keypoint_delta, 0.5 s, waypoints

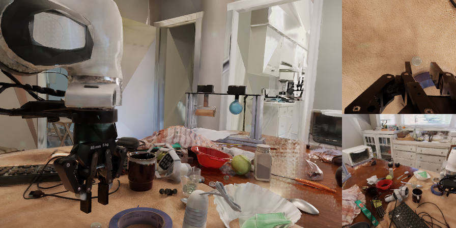R -127 196 396, 0 100 0, 55 0 83, 29. Camera 249, 0 9 100, 100 -4 0

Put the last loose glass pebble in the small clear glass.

R499541501497500496502500503
